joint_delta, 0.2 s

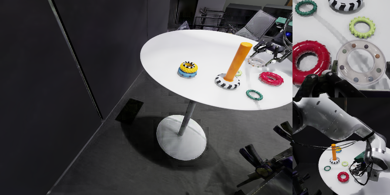R joints -35 52 -4 -78 40 94 37, 563 -246 49, 1 75 -66, 100 -1 0, 79. Camera 272 544 403, 63 -30 -72, -43 -90 0

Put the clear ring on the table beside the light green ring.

R496559511579502473518460
